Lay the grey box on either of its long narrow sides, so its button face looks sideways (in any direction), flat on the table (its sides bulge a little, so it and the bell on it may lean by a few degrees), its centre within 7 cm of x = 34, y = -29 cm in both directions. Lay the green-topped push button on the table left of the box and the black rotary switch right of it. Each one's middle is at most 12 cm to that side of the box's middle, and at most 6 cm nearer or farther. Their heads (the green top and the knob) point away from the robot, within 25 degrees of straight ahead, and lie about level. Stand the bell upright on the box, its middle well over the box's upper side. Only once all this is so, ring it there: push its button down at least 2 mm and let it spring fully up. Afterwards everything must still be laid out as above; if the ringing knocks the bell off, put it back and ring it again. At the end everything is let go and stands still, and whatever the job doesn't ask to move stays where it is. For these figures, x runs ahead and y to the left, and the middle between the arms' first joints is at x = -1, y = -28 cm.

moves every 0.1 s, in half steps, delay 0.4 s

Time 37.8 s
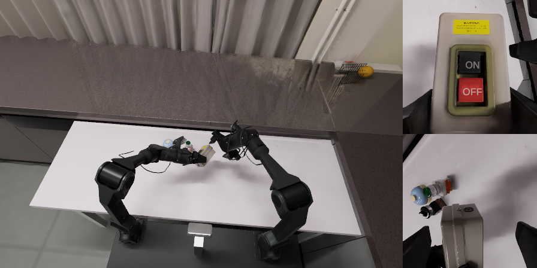C555 R522710375459587529569550447081 L505720365585552513553421469061

R499482491 L511476493499506489490
R499494496 L508484496500504494490
L505492497
hold
hold
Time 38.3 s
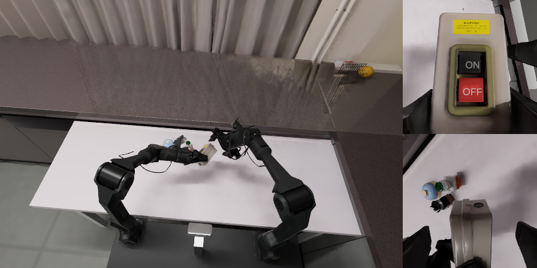C555 R521703373456584531567554450081 L507715364589545511546416470061

hold
R493510502
R488518505
R475538513
R465558518501500498500
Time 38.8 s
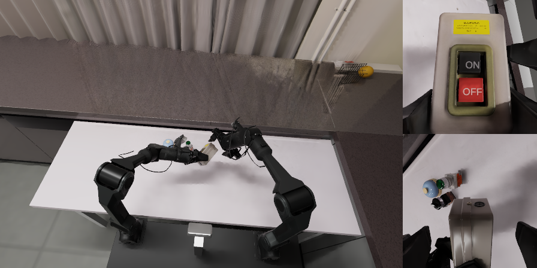C555 R521703373456584531568554451081 L508714364589544511545416469061

R464568522
R467566523
R479548519
R489534515
R495520509
R498512506
